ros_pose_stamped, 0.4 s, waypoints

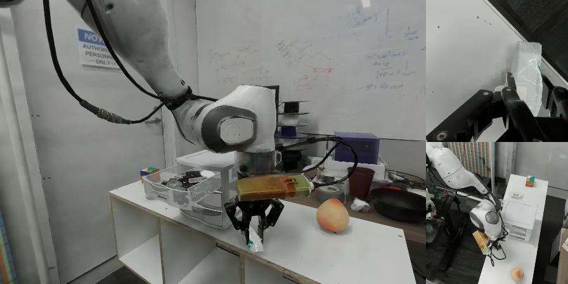R 619 -184 20, 0 0 -100, -72 69 0, 30. Camera 220 -402 335, 75 63 -18, 64 -77 -3
pose: {position: {x: 0.6191, y: -0.1841, z: 0.0195}, orientation: {x: -0.393, y: 0.920, z: 0.001, w: 0.002}}
gripper: {position: 0.0303}

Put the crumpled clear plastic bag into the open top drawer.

pose: {position: {x: 0.6026, y: -0.1630, z: 0.1998}, orientation: {x: -0.219, y: 0.976, z: 0.000, w: 0.001}}
gripper: {position: 0.0000}
